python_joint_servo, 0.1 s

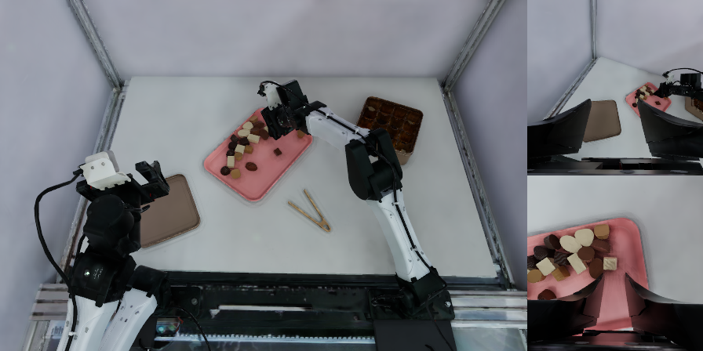R joints 30 146 120 -21 -6 -8, 536 20 30, 53 44 -72, 65 -76 2, 35. L joints -15 17 36 -24 -27 -13, 213 324 296, 97 22 -7, 23 -95 21, 90. Camera -178 35 946, 51 2 -86, 2 -100 -1
right.servo_j([0.519, 2.546, 2.096, -0.366, -0.113, -0.145])
right.gripper.move(0.035)
left.servo_j([-0.262, 0.290, 0.622, -0.413, -0.479, -0.233])
left.gripper.move(0.090)

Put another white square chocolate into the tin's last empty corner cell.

right.servo_j([0.518, 2.570, 2.117, -0.368, -0.150, -0.145])
right.gripper.move(0.036)
